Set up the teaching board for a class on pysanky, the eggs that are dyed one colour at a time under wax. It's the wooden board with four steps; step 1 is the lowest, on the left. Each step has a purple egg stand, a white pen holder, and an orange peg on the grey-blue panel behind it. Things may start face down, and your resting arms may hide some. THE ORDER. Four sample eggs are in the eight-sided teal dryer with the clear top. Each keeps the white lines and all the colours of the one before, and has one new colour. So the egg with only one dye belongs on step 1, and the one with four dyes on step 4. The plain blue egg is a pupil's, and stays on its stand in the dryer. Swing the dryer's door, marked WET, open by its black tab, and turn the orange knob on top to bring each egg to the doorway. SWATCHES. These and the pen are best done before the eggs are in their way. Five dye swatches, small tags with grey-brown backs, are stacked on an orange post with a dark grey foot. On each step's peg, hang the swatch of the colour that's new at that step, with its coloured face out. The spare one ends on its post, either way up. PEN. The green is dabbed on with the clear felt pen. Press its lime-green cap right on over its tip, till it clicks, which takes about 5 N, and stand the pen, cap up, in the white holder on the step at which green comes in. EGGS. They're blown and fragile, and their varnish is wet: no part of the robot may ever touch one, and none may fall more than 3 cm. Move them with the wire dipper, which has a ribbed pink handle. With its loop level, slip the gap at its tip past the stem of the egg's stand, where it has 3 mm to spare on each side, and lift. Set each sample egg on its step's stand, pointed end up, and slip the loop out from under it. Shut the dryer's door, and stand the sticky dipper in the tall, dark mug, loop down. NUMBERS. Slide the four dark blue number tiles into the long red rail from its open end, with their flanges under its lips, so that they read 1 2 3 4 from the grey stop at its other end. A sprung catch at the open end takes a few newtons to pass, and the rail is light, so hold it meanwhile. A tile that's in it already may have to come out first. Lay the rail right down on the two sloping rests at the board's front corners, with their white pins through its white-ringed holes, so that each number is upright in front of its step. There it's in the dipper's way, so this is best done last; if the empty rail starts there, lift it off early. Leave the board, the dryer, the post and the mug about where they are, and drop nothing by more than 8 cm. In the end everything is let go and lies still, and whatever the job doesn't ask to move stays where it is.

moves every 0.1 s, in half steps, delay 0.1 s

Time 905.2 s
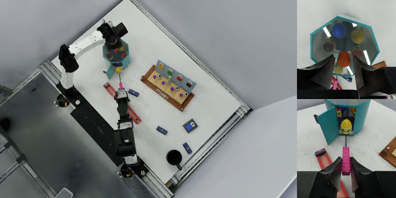C577 R460853345486514598599498515017 L448840408487594531592500538045

R536488432490508497490
R552496433488514497490
R547510452488512497490
R558516459488518497490
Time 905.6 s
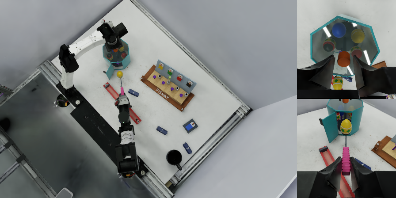C577 R464845335488511599599497512017 L448840408487594531592500538045

R566520461488522497490
R568522461486522497490
R580508464492526498490 L502498502
R584504468494528498490
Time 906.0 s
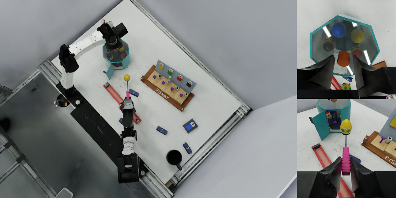C577 R472843329497512599600497503017 L448840408487594531593500538045

R586510468492528498490
R588512466492530498490
R588510464494530498490
R586512466494528500490
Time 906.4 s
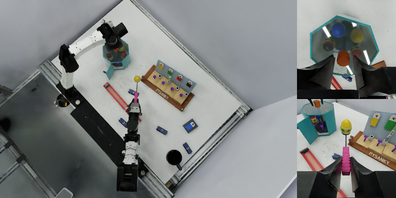C577 R483839326509509599600497491017 L448840408488594531593499538045

R588512466494528500490
R590510471494528500490
R571514476492522500490
R567518485492520500490
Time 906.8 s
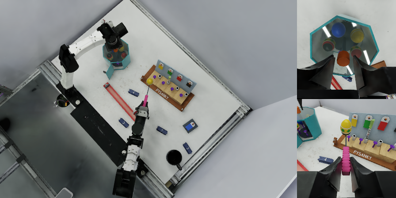C577 R499835320527506596596497473017 L448840408488594531593499538045

R564520493492518500490
R560524509494516500490
R553526523494512500490
R536520538
